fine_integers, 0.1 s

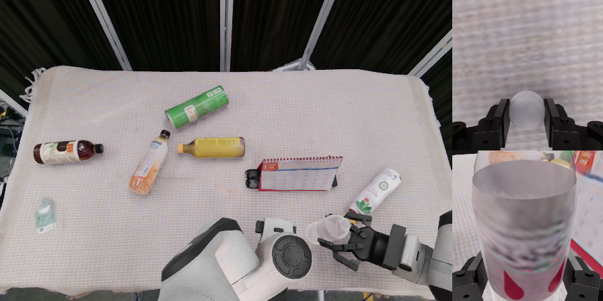R 342 -248 110, 33 87 -37, 93 -36 -1, 55. L 257 -96 41, -2 1 -100, -7 -100 -1, 27. Camera 243 13 867, 36 2 -93, 8 -100 1
34165,-24807,11038,-17960,-12329,-12077,5455,25658,-9619,4094,-31304,1121,269,2708

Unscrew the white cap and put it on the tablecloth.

34153,-24810,11041,-17957,-12347,-12056,1501,26030,-9782,2911,-31303,1335,-20,1
